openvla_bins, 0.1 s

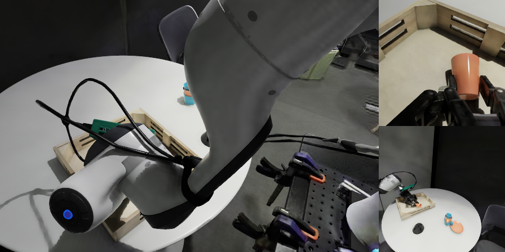R -131 80 650, 9 -11 99, 98 20 -7, 32. Camera 542, 10 -73 -68

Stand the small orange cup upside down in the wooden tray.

127 122 122 123 127 130 0
